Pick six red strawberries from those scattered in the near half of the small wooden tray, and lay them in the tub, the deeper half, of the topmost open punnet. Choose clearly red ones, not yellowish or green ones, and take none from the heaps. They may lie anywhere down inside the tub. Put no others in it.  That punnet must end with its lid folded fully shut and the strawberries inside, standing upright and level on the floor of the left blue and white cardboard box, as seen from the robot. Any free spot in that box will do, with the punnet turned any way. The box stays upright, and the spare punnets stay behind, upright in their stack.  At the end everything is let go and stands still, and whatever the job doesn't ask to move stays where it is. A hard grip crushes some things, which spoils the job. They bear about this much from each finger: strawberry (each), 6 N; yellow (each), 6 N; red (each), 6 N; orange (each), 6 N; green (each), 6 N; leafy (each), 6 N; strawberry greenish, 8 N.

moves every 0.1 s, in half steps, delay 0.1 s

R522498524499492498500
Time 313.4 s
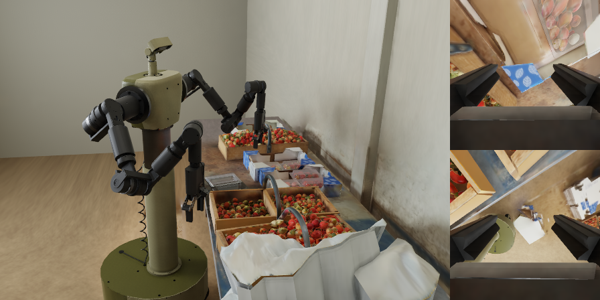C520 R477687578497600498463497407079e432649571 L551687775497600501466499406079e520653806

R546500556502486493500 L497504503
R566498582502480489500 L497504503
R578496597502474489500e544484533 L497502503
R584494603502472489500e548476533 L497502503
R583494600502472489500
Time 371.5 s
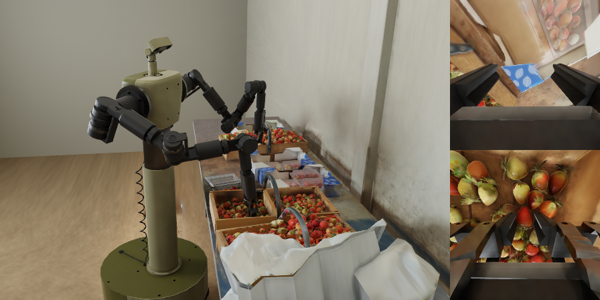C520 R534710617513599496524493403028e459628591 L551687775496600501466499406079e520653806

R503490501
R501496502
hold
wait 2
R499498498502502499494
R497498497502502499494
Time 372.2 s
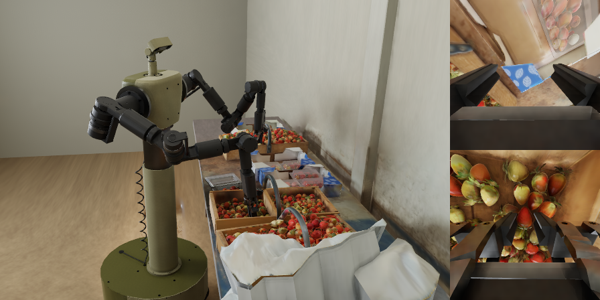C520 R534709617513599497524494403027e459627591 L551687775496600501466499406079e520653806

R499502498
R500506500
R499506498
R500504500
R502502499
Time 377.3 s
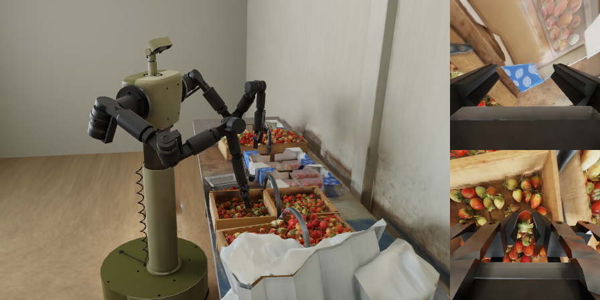C520 R529692618523597491492492401020e456626584 L551687775496600501466499406079e520653806

R497488499
hold
hold
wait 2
R487496528501496502500
R475494554501492504500
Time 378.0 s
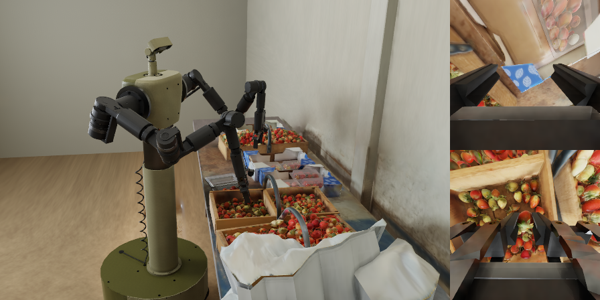C520 R528688619523597491493492401020e457624584 L551687775496600501466499406079e520653806

R462492584503486503500
R452492603503482503500
R449498606503482503500
R448500608503482503500
R448502608504482505500
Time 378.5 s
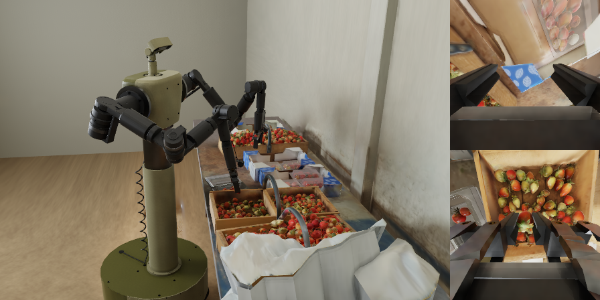C520 R515687645521598497508495400020e460627594 L551687775496600501466499406079e520653806

R448502608504482505500
R448504608503482503500e509522571
R451506605503482503500e506522575
R466534587503486503500
R480560567501490502500
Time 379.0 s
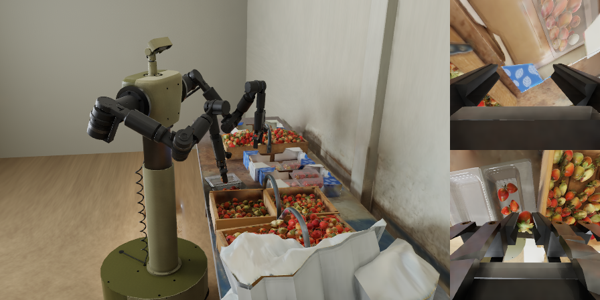C520 R503690673517598503523499403020e462632609 L551687775496600501466499406079e520653806

R495568534
R507566512
R507540502501500502510
R501516502501500502510
R500504500500500500508
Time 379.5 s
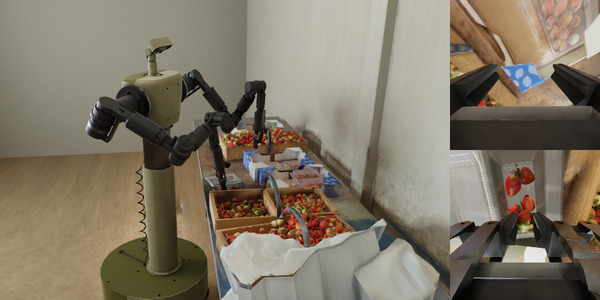C520 R503703677516599503525499403028e460638613 L551687775496600501466499406079e520653806

hold
hold
hold
R496470499
R490442497
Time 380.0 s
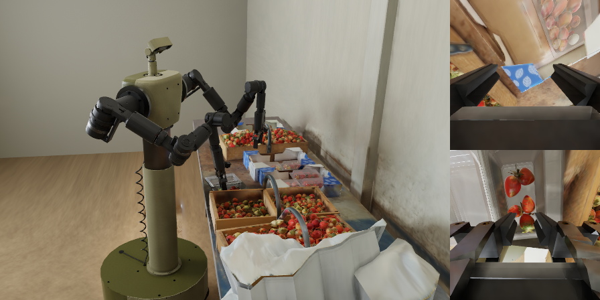C520 R503702676516599503525499403029e461636612 L551687775496600501466499406079e520653806

R514432474499486496500
R537428455496472495500
R567462433491462493500
R586494422488452491500
R591506416489452493500
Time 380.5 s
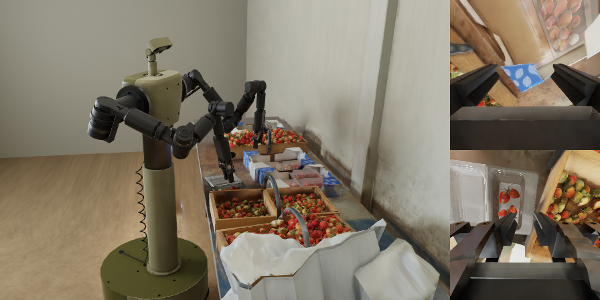C520 R512689666519598503549493413029e463627606 L551687775496600501466499406079e520653806

R594506419491452493500
R590518425491454493500
R584528431491456493500
R558548460494478496500
R530564489
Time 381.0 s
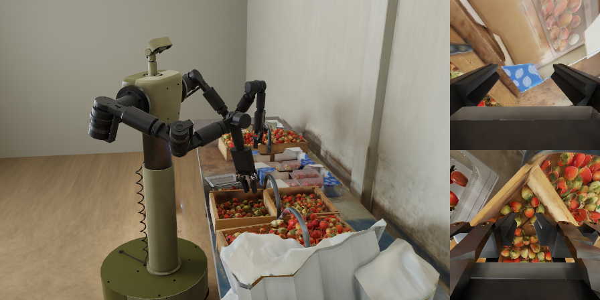C520 R536696645524597503580482442029e463623598 L551687775496600501466499406079e520653806

R512548504
R505528502
R503510501e497514503
hold
hold
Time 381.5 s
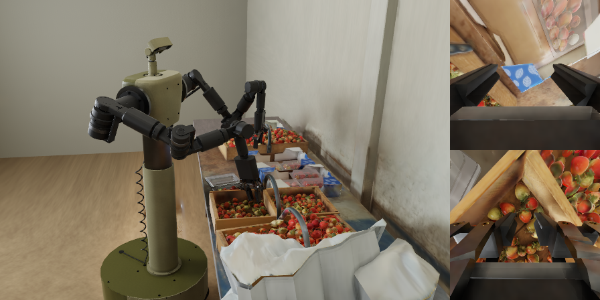C520 R538703646524597503580482442029e462626600 L551687775496600501466499406079e520653806

hold
hold
R501516497500494500495
R503530497499490498495
R504532499500496500495
R504526501
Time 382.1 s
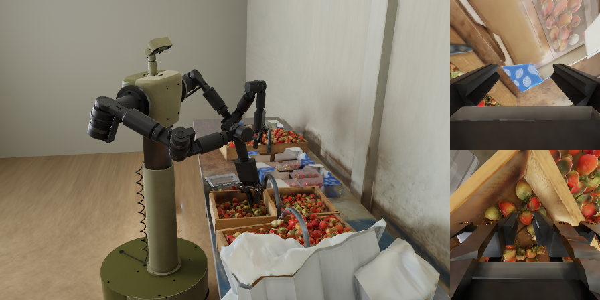C520 R538708646524597504582482446024e462628601 L551687775496600501466499406079e520653806

R505524502
R507524502
R503514501500500500494
R500504500500500500494
hold
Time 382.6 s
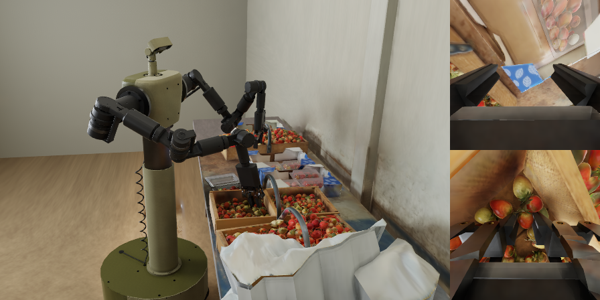C520 R540712646524597504582482446020e462630602 L551687775496600501466499406079e520653806

hold
hold
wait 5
R501500502500500500506
R500498500500500500506
R500498500500500500505
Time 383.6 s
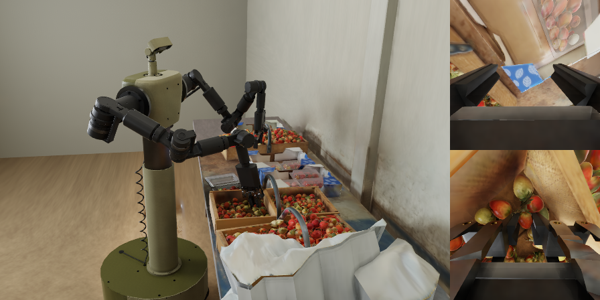C520 R540712647524597504582482446021e462630602 L551687775496600501466499406079e520653806

hold
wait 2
R500500500500500500495
R500500500500500500495
hold
hold
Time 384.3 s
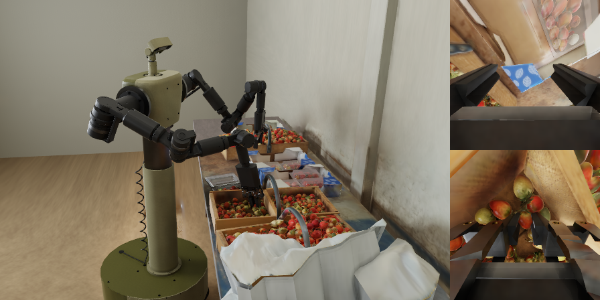C520 R540712646524597504582482446017e462630602 L551687775496600501466499406079e520653806

hold
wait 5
R496484499
R491466499
R485438495
R479416495
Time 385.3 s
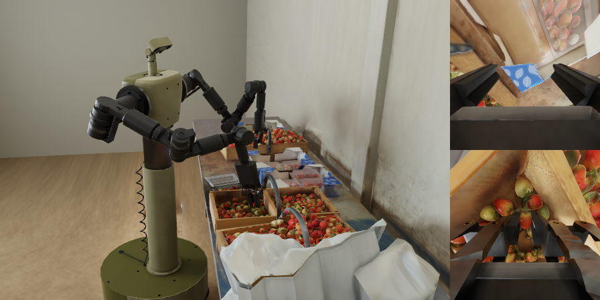C520 R538707646524597504582482446016e462628601 L551687775496600501466499406079e520653806

R481418494
R485430495
R492462496
R497492499
hold
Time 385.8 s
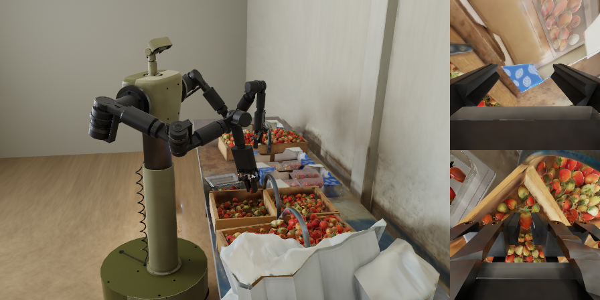C520 R535691645524597504582482446016e463622597 L551687775496600501466499406079e520653806

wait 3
R486490520507534502500
R473478542515570505500
R465480555517584506500
R459486557519592506500
R458494560519592506500
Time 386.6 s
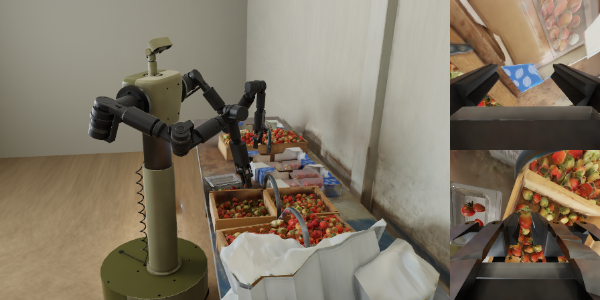C520 R527687655522597502533495406016e464625604 L551687775496600501466499406079e520653806

R457500558520592508500
R457504558520594508500
R458504560519594506500e491542563
R459506557519592506500e487542564
R463510552520592508500
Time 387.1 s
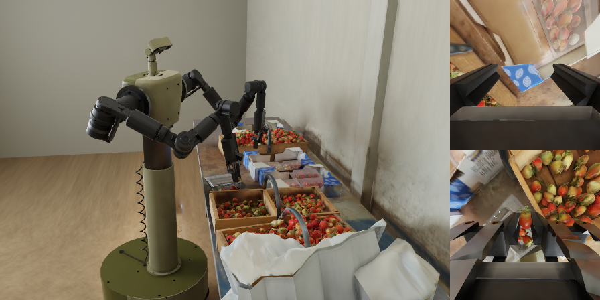C520 R517688671519598502445512418016e462633617 L551687775496600501466499406079e520653806

R472532546515570505500
R481552541510546505500
R496564523505522502500
R508572510
R507546502500500500509
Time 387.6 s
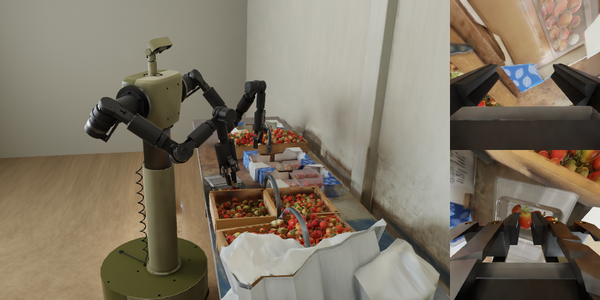C520 R514701679517598504417516446016e458642626 L551687775496600501466499406079e520653806

R502516499500500500510e502496487
R500504500500500500508e506492487
hold
hold
hold
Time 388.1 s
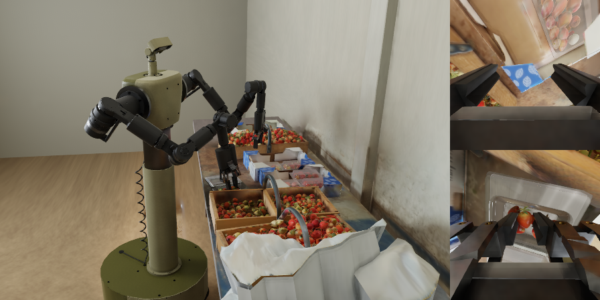C520 R514703679517598503417516446024e458642625 L551687775496600501466499406079e520653805

hold
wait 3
R496476499 L490498467499510498460
R490450497 L481498435499520498460
R490428478499494498500 L471496402497530499460
R488418462499490498500 L467494384497534497476e513480455
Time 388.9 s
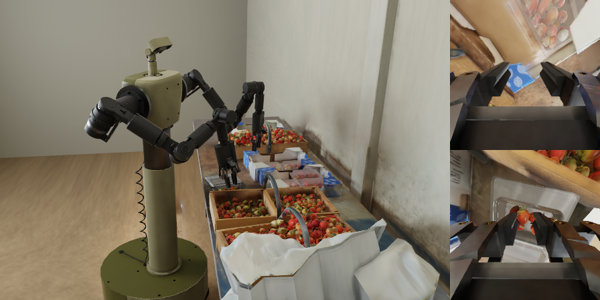C520 R513697678517599504418516445024e459640623 L548687766497600501457499410040e520652800

R495444427495474498500 L466494376497538497500e517474453
R501474402492458496500 L466494383497538497500
R501486387492456496500 L464494379497538497500
R502486389492458496500 L464494377497538497500
R504488388492460496500 L464494377497536497500e506460434
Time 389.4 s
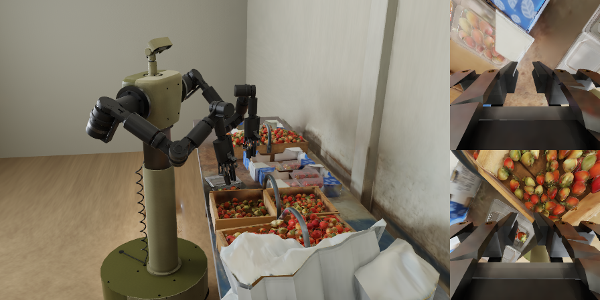C520 R512686656518598504440514421024e459636604 L538686734499600499429499430024e522646784

R504488388492460496500 L464494377497536497500e506454436
R502488389492460496500 L464494379496538495500
R502488389492460496500 L464494377496538495500
R503490408494468496500 L474508386497530497500
R501492427495476498500 L484520397497524499500
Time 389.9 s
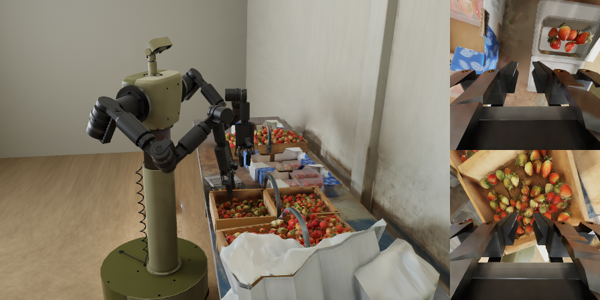C520 R512683625520598504477509403024e452631581 L528686699502600495408500460024e520636764

R500496464497486499500 L499536426499512498500
R501498491 L510548445
L508538476
L502524493
L500512500
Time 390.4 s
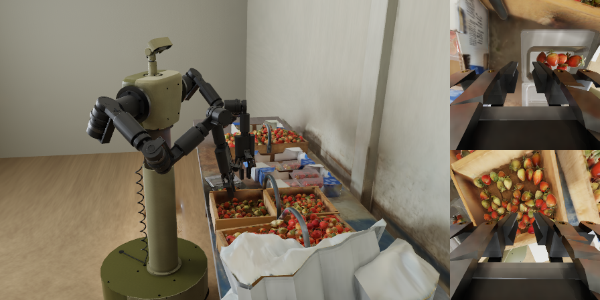C520 R512682621520598504483508402024e449630575 L529694687503600494406500465024e516633756

hold
hold
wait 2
L501514497
L501528496
L499530496
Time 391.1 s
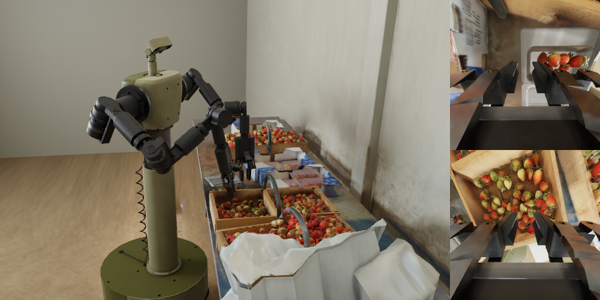C520 R512682621520598504483508402024e449630575 L529698687503600495406501465024e516634757

L499528498
L500522500
L500518500
L500510500501500502477
L500504500501500502477
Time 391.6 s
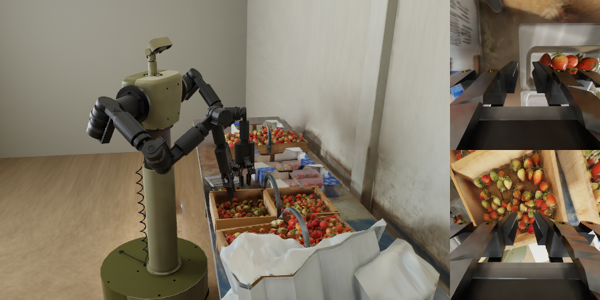C520 R512682621520598504484508402024e449630575 L529703687502600495406501465014e515636757

L502500499500500500487
L500500500500500500495
L500500500500500500495
L500500500500502500495
L500488500
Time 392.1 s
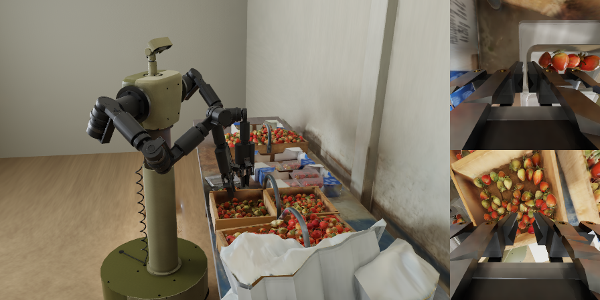C520 R512682621520598504484508402024e449630575 L529704687502600495406500466007e515636757

L500474500
L500464500
L500456500
L501450502
L501446504
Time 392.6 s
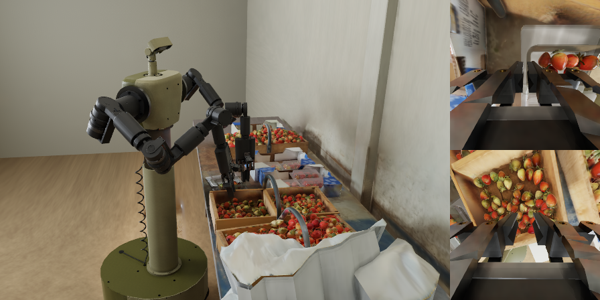C520 R512682621520598504484508402024e449630575 L530694687502600495406500466006e516632756

L501468502
L500492500
hold
hold
L513482519
L526462535
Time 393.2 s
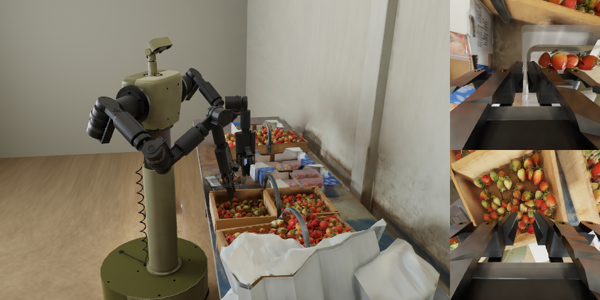C520 R512682621520598504484508402024e449630575 L530689688502600495406500466006e518629757

L540452551500502500495
L547452559
L560466576499502498495
L567478586499504498495e544490575
L572490593e540492581
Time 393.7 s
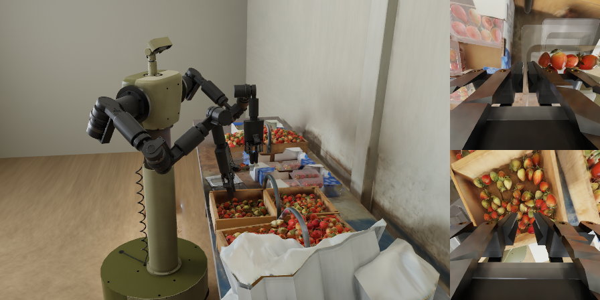C520 R512682621520598504484508402024e449630575 L544679706502600495405500469006e526627769

L575494594500502500495
L573498595500504500495
L572498593
L572498593500502500495
L572498593
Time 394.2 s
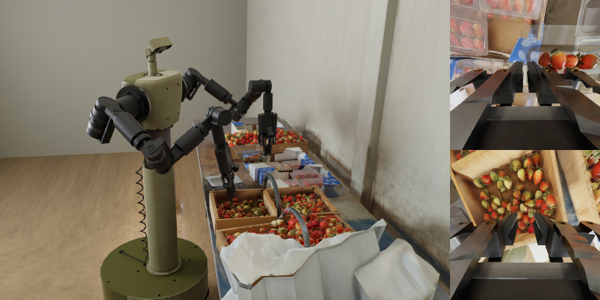C520 R512682621520598504484508402024e449630575 L561678728502600495404500472006e533625788

L571498596500502500495e508496557
L571498596e506492553
L572500593500502500495
L572500593
L572496593500502500495
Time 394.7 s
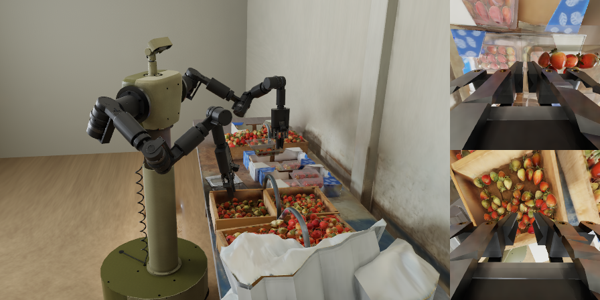C520 R512682621520598504484508402024e449630575 L582678756501600495403500476006e536621804

L570496594
L560496578499500498495
L548498561499502498495
L524498532e502492499
L507498508e499502492
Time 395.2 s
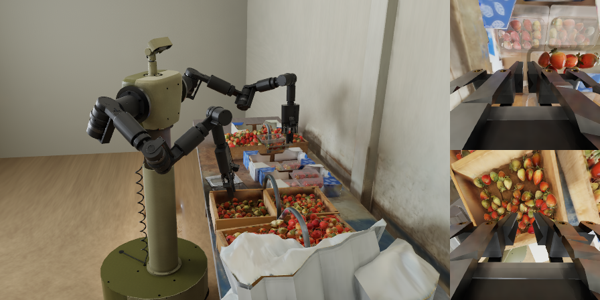C520 R512682621520598504484508402024e449630575 L596678774502600495403501477006e537615811

hold
hold
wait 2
L497522514504500501495
L493544528507500502495
L492560526510500503495
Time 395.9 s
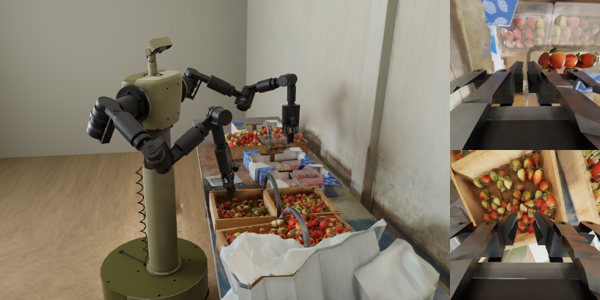C520 R512682621520598504484508402024e449630575 L595680775502600496402501478006e537617811

L495566517510500503495
L498562507507502502495
L498560505507500502495
L499552503
L498546501
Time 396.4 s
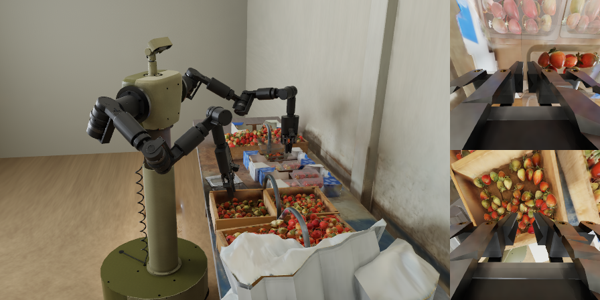C520 R512682621520598504484508402024e449630575 L594697778500600504402501478006e535623810

L501534496
L503522490
L502516489
L502514489496502499495
L501516496493502498495
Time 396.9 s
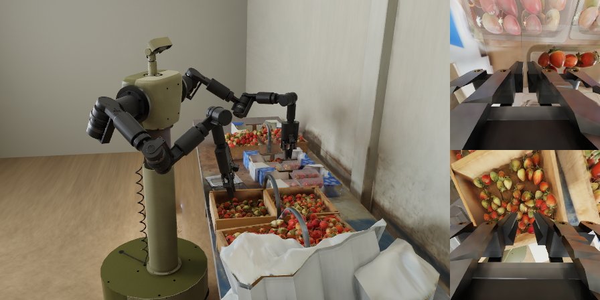C520 R512682621520598504484508402024e449630575 L595703777500600503402501479006e534627809

L501518502491500499495e489526517
L499514504491498499495
L498512501493498498495
L498506501497500499514
L500502500500500500514
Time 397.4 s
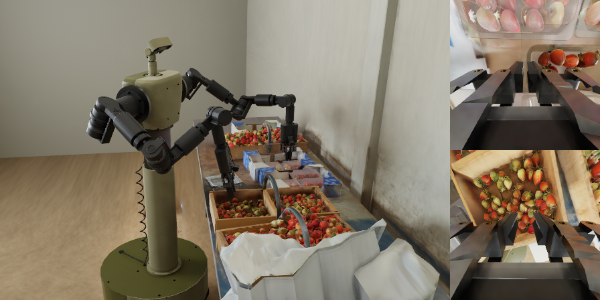C520 R512682621520598504484508402024e449630575 L595707777501600497402501479007e533630812

L499500498500500500512
hold
hold
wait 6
L502482495
L502464489
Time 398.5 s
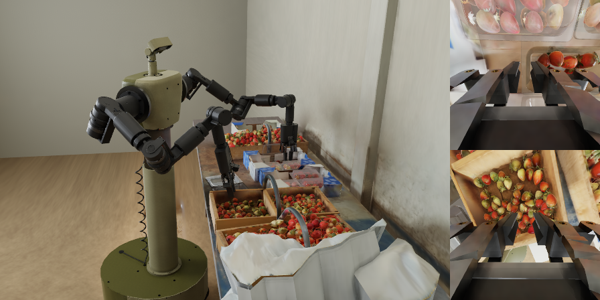C520 R512682621520598504484508402025e449630575 L595706777501600497402501479018e533630811

L503446473497500499500
L505434460
L502420463497500499482
L496410472497500499482
L485406493498500501492
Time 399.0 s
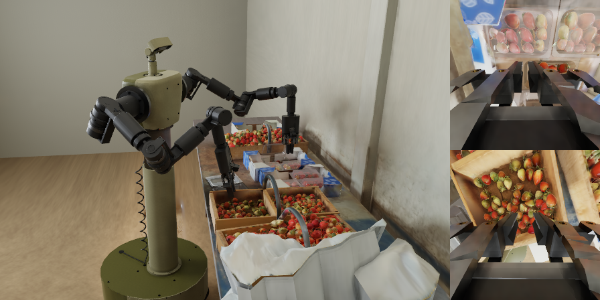C520 R512682621520598504484508402025e449630575 L595690769502600495402501478004e535623808

L479402508
L477432530
L473464544
L483488530e495516517
L496498508e497510497
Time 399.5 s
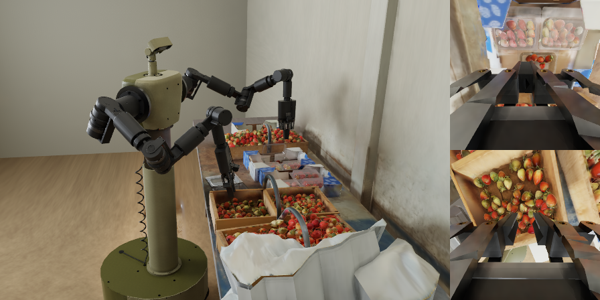C520 R512682621520598504484508402025e449630575 L589672774502600494402500478000e536618812

hold
hold
hold
L489502528
L479504554
L467518580503500501500
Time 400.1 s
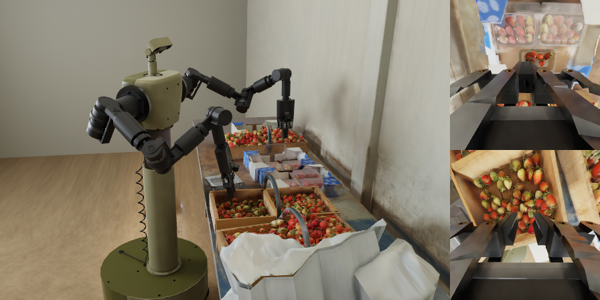C520 R512682621520598504484508402025e449630575 L588672778502600494402501478000e535621815

L461530597
L470554569
L480572533
L489558487502500499500
L498538458504500501500
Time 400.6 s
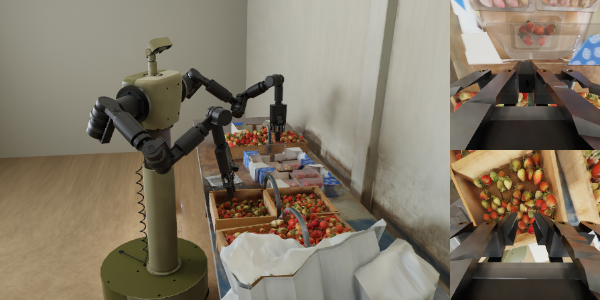C520 R512682621520598504484508402025e449630575 L580686793501600496402500478000e528632827

L502526440
L502520435503500501500
L501528438504500501500
L498536443
L498538460
